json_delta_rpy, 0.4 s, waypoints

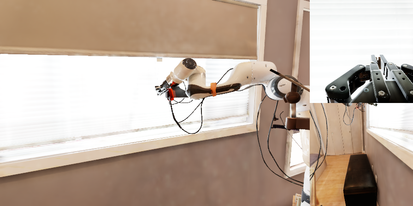R 807 91 583, 79 -37 -49, 43 90 1, 12. Camera 72 1128 693, 59 -80 -13, -80 -60 -1

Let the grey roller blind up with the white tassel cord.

{"arm": {"position": {"x": -0.9, "y": -0.1, "z": -1.2}, "rotation": {"roll": -0.2, "pitch": 1.0, "yaw": -1.0}, "grip": 0.00}}
